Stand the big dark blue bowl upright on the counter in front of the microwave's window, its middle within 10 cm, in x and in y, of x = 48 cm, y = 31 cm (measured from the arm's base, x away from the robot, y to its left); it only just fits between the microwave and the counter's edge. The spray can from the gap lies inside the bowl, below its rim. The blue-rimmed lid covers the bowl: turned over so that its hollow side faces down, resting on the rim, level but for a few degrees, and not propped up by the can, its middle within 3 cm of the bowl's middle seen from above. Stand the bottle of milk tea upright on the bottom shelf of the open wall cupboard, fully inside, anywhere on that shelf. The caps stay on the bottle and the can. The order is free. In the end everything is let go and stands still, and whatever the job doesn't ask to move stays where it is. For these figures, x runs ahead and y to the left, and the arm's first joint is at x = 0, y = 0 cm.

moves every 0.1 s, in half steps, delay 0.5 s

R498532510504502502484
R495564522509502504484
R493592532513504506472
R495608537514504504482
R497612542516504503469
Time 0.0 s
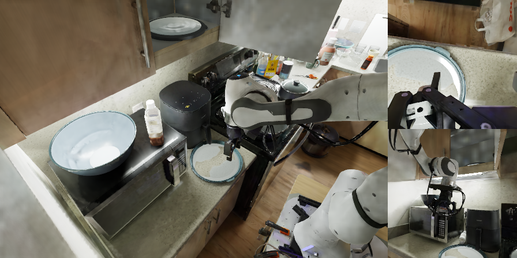C544 R543672383506598481445487417088e627573322

R498610545516506503477
R497608547516506503471
R497606547516506503481
R497606547516506503469
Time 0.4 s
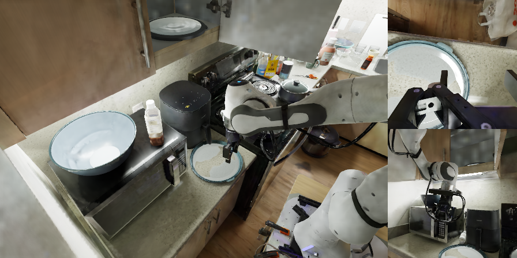C544 R541682386503599485444489418064e625573324

R496606549516506503476
R496604544515506505475
R496604540514506504484
R498600530510504502493
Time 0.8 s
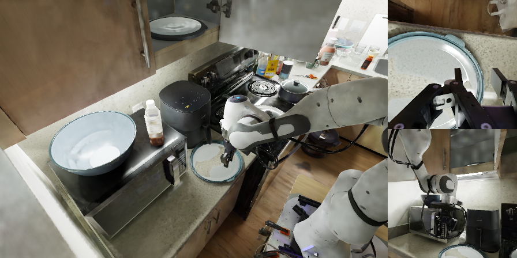C544 R540699391500600492443494418034e618573328

R501596522506504501500
R502584516
R499572513
R498546510
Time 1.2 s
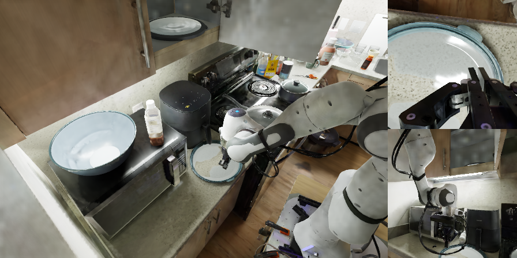C544 R539714396497600499442498419000e610576335

R496524509
R493508510
R491500509
R491498509
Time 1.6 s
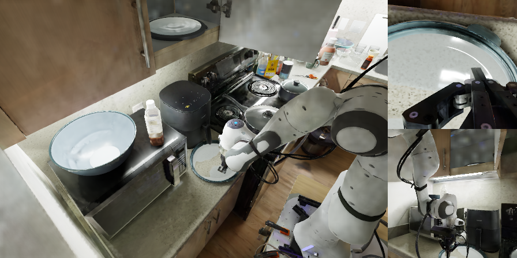C544 R540728397498600501441500419000e601579341

R492498508
R494500504
R497502503
hold
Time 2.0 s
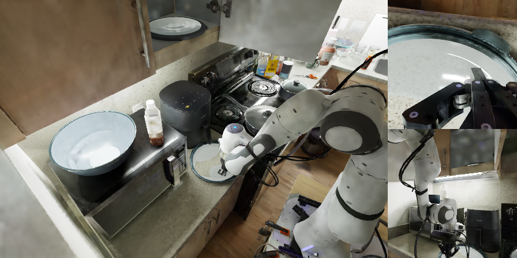C544 R540730398498600502441500419000e599581343

hold
hold
hold
hold
